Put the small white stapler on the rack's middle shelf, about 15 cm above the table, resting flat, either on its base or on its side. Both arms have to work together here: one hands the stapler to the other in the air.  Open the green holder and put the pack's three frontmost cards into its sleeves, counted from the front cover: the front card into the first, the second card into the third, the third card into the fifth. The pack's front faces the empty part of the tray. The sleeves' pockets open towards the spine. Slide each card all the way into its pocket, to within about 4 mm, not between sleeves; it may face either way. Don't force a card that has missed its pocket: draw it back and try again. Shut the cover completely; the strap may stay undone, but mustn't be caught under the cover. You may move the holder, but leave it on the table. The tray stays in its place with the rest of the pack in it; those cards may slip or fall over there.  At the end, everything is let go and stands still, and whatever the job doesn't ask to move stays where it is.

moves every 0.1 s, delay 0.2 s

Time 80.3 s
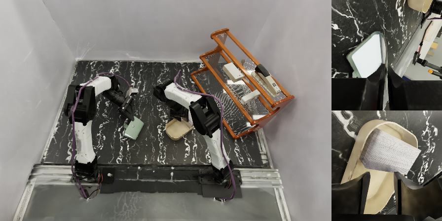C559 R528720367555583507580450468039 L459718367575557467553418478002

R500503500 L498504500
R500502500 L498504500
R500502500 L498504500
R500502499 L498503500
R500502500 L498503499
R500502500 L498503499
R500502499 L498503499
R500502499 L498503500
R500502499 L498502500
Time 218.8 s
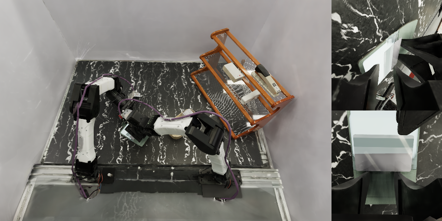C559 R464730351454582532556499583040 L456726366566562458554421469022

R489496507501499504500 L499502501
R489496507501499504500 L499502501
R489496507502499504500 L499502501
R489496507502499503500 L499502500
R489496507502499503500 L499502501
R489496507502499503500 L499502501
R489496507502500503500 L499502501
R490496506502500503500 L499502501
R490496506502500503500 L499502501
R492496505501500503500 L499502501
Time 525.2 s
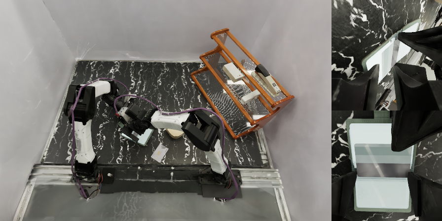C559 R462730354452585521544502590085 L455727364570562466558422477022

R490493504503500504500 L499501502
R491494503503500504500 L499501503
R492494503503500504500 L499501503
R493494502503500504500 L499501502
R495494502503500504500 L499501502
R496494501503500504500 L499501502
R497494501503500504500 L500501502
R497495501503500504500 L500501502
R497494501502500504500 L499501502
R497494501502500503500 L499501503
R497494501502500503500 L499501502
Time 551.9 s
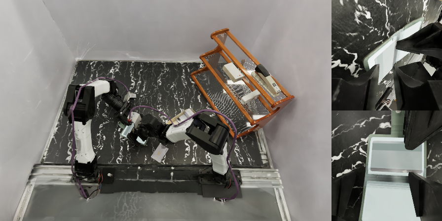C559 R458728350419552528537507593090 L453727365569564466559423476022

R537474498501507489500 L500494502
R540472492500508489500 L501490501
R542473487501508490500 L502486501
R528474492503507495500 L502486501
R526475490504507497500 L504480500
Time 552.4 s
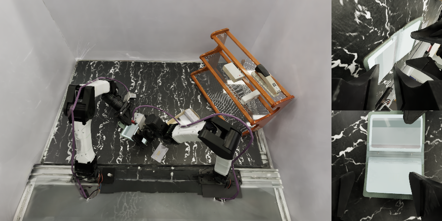C559 R471726345428564528541506591090 L453727365569564466559423476022

R524475488505507499500 L506475500
R520473491506507501500 L507473500
R519469490507508503500 L508467498504499503500
R518468491508508504500 L510461496507498507500
R516472493508508504500 L512460496507497507500
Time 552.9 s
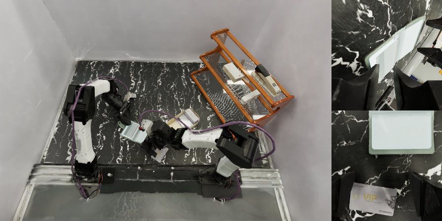C559 R484726335437573527544505589090 L452728365565567465562426474022

R518474490507508504500 L511457487506496509500
R518476489507509504500 L508460477504495511500
R512477494507508505500 L506467476501494508500
R512480493507508505500 L503471471501494507500
R511482495506509505500 L499476469501493506500
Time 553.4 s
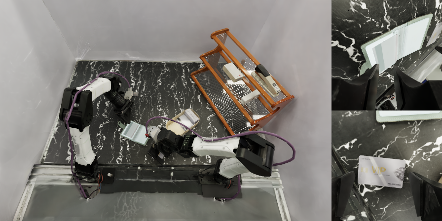C559 R494726325443577529547502588090 L451721363548584474574446461022

R507483498506508505500 L500480471499494503500
R506485499507507506500 L500483473499495500500
R502486502507507508500 L501487477498495497500
R501487503508506508500 L502489476497495496500
R494482508508505509500 L504490480497495494500
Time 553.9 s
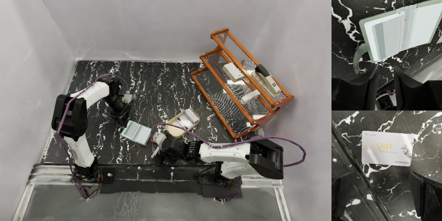C559 R502730318447580530550501586090 L446722357536591479581458459022

R488476512508505511500 L506490486498495492500
R485475514508504511500 L507491488498495491500
R485475513508504511500 L508489489497495491500
R485475513508504511500 L509488490497496491500
R485475513508504511500 L510488491497496491500
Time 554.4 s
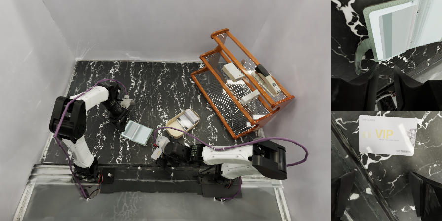C559 R504731317448580531551500586090 L444725354534592480582460460022

R485477512507503510500 L509490490497496491500
R487482509505502508500 L508492489496496491500
R490489506503501505500 L508492489496497491500
R493493503502501503500 L509490489496497491500
R494494502 L511488489495497491500
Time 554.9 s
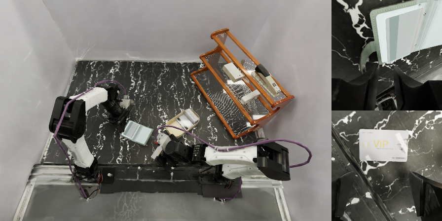C559 R501726320444574537554499584090 L443727355535592482583461460022

R496496500 L511487488495497491500
R497496500 L511487488494497491500
R498498500 L511487488494497491500
L511487488494497491500
L512487488495497491500
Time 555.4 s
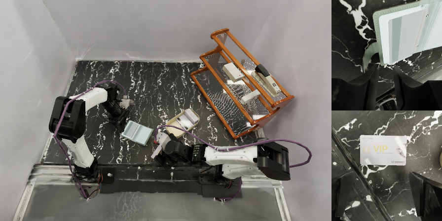C559 R500724321442572539555498584090 L443727356535592482583461459022

L512488489495497491500
L511489491496498492500
L509490494498498494500
L507492497499498495500
L504495499500499497500
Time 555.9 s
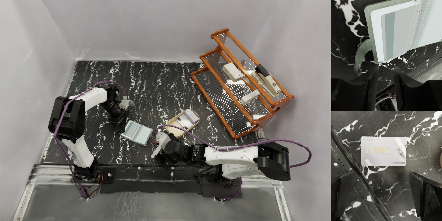C559 R500724321442572539555499584090 L445725353540589479581455462022

L502498500
hold
hold
L499502501
L499502501
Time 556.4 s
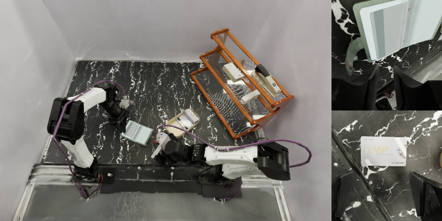C559 R500724321442572538554499584090 L446724353543588479580452463022

L499502501
L499502501
L499502501
L499501501
L499501501
R497504502 L499504502502500504500
R494507504499501499500 L498506503503500507500
R493507505 L498506503503500507500
R490503506 L498506504504500507500
R489500507501502504500 L499506504504501507500
R488499507502502504500 L500506504504501507500
R490500506501501504500 L500506504504501505500
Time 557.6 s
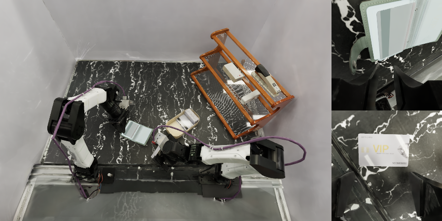C559 R499728321445575537555498584090 L445725353537591480583458464022

R491500506501501503500 L500506503504501504500
R492500507502501504500 L500506503503501502500
R492501506502501503500 L500506503503501502500
R494500505501501503500 L501504503503502501500
R496499504 L501504503502502501500
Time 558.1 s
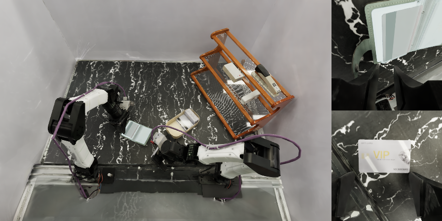C559 R497730322444574538555499584090 L445727353535592481584460464022

R497498504 L501503502502502501500
R498498504 L501503502502502501500
R498498503 L501503502502502501500
R498498503 L501503502
R498499502 L501502502
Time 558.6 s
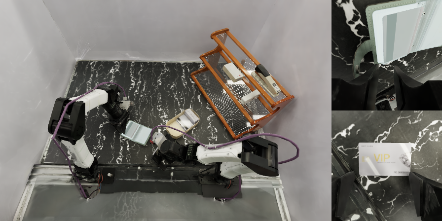C559 R497730323444574538555499583090 L445727353535592482584461464022

R499499502 L501502501
hold
hold
R501501500
R501502500
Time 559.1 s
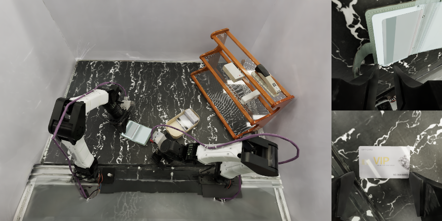C559 R496729323443572539556500583090 L445728354534592483584462462022

R502502500
R502502500
R502502500
R502502499
R502502500
R503503500 L500502499
R503503500 L500503499
R504504500 L500503499
R504505500 L500503500
R503505500 L501503501
R502505499 L501503501
R502505499 L501504501
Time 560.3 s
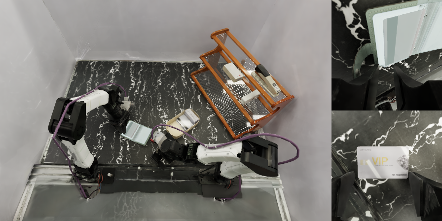C559 R496730324443572539556500583090 L445728353534592483584462462022

R502505499 L501503501
R503506498 L500502501
R502505499
R503504499
R503504499
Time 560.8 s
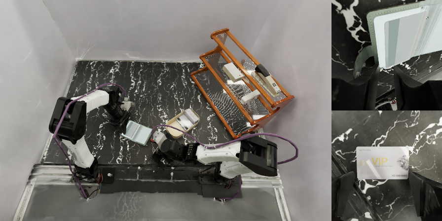C559 R496730324443572539556500583090 L445729353534592483584462462022

R503504498
R503504498
R503504498
R503504498
R504504498
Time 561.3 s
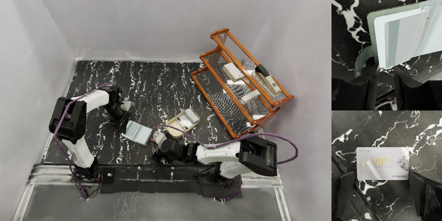C559 R496730324442571539556500583090 L445729354534592483584462462022

R504504498
R504504498
R503504498
R504504498
R504504498
R503503498500500498490 L501500499
R504503498500500498490 L502500499
